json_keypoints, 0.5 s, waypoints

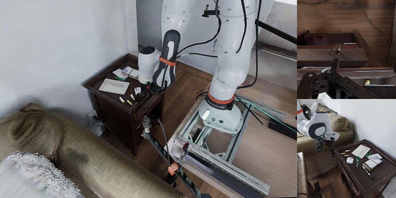R 357 117 326, 3 0 -100, 1 100 0, 88. Camera -69 681 1090, 40 -56 -73, -81 -59 0
{"arm": {"points": [353.6, 116.5, 446.2, 356.5, 62.9, 326.0, 357.7, 171.1, 326.5]}}

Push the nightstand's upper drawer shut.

{"arm": {"points": [347.5, 116.9, 449.2, 349.4, 63.1, 329.2, 347.9, 171.1, 329.3]}}
